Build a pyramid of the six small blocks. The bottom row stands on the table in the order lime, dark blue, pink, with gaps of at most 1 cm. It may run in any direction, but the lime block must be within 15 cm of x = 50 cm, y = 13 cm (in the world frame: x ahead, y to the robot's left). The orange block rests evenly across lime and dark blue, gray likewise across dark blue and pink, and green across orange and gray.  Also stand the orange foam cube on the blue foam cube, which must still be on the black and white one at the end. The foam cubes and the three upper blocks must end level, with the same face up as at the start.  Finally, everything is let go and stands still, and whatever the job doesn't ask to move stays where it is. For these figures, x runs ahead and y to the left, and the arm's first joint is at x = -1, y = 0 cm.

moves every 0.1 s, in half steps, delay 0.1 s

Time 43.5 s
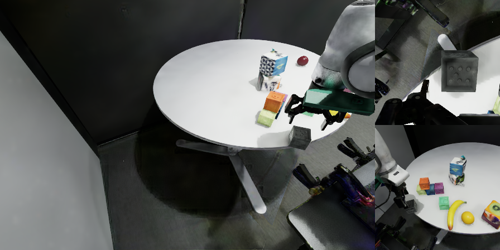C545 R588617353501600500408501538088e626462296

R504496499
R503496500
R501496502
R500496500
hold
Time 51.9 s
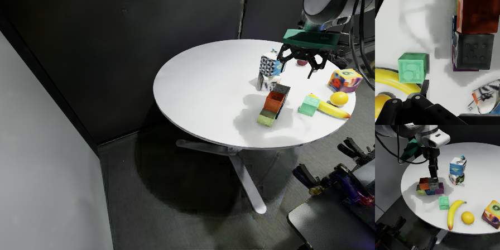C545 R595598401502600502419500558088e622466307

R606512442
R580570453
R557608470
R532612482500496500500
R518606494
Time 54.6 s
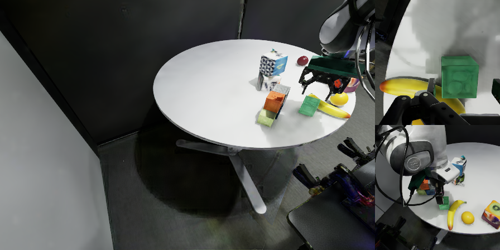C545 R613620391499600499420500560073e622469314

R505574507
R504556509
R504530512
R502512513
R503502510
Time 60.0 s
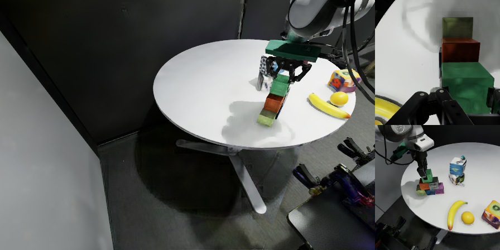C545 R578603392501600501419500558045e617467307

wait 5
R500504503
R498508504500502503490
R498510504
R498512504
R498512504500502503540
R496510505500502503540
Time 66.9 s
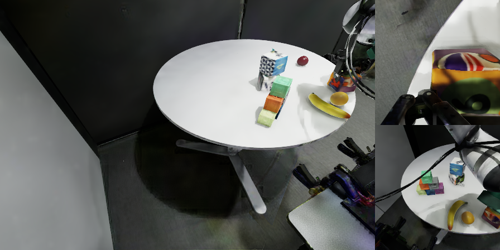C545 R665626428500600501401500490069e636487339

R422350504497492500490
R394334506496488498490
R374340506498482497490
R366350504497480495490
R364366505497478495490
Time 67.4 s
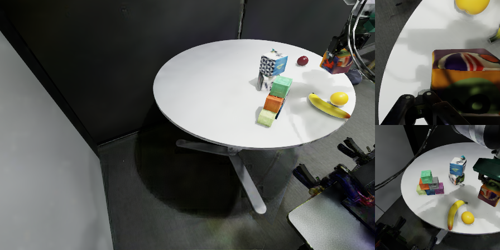C545 R648602434497600502402498480069e633479331

R365378507495476493490
R362388512495476493490
R358396515497476492490
R352410519497478492490
R350422523497480492490
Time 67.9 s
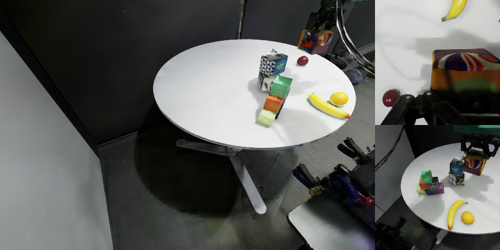C545 R618581438496600502407497463069e627475325

R355456527499484491490
R363490531497488490490
R402536528497494490490
R436566523496500488490
R476568517497504490490
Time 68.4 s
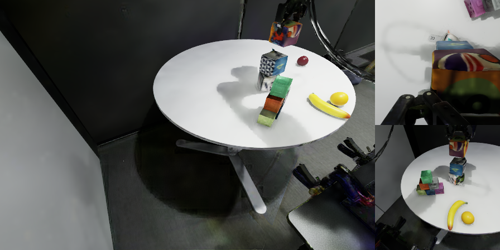C545 R590575441495600501412496452069e620479327

R496554515500504490490
R505526514501504492490
R504504509503504493490
R504492509504504495490
R505490507504504495490
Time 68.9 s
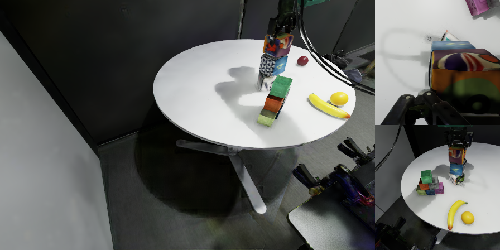C545 R587585443497600498412497452069e617484332

R506492505504504495490
R505494504504504495490
R507494503504504495490
R506496501504502495490
R502496499
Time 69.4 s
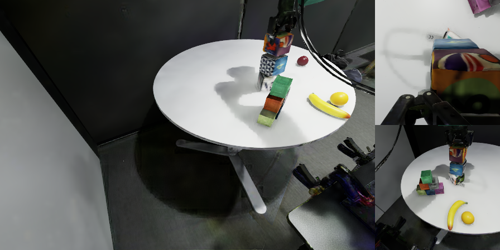C545 R588584444498600500412499453069e617484332

R499496496
R499496496
R501498494
R504498495
R504498495
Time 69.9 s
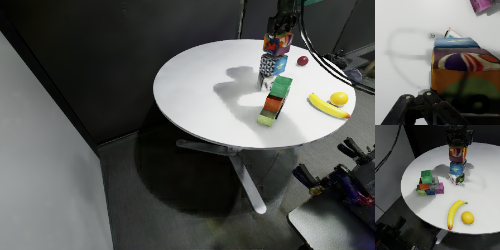C545 R588584444500600501412500453069e616484332

R504500495
R503500493
R501502494
hold
hold
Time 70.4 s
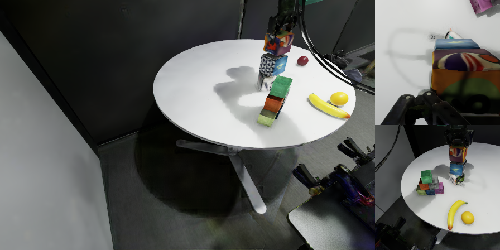C545 R588584443500600501412500453069e616483331

hold
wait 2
R503500498
R508502494
R507508495
R505514497
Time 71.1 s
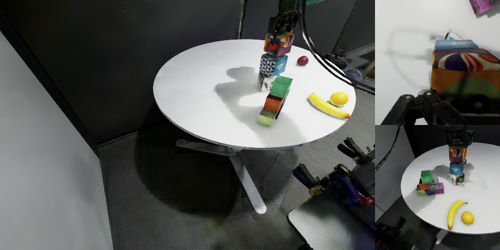C545 R588584443500600501411500453069e617483331

R503516498
R502516499
R500512500498498501519
R498508501498498501519
R497504502498498501519
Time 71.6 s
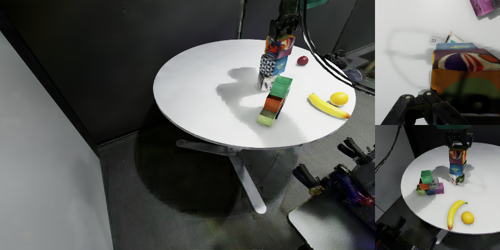C545 R589586442500600501411500454072e617483331

R498504504498498501512
R498484504
R498464504
R498424504
R498390501
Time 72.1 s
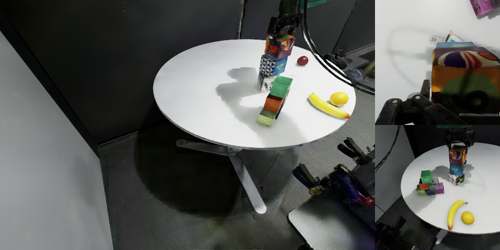C545 R589584442500600501411500454088e617482330

R500382500
R502388499
R503428498
R503466500
R503492500
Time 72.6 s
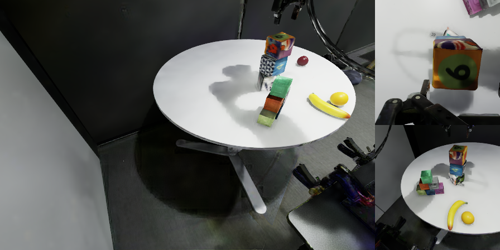C545 R589566442498600502412500453088e619478326

R504504502
R504504502
R502504503
R502504506
R501502509
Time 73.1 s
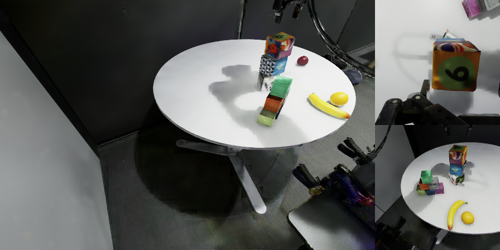C545 R589565441499600501412500453088e619478326

R501502509
R499502506
hold
hold
hold
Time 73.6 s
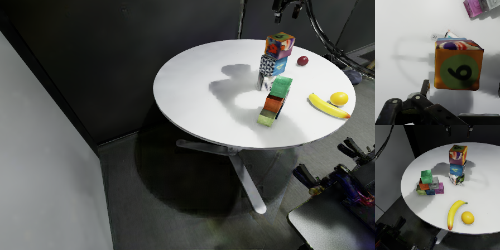C545 R589566443500600500412500453088e619479328

R498498497
R498498497
R498498497
hold
hold
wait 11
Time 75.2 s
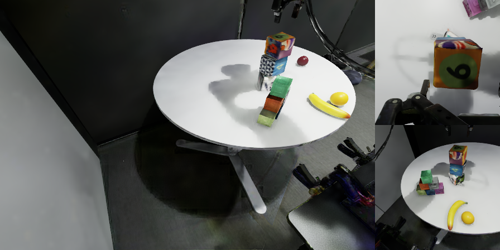C545 R589565443500600500412500453088e619479328

hold
hold
hold
hold
hold
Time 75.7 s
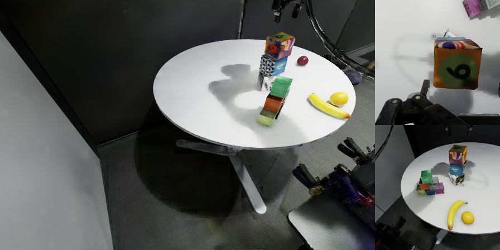C545 R589565443500600500412500453088e619479328

done
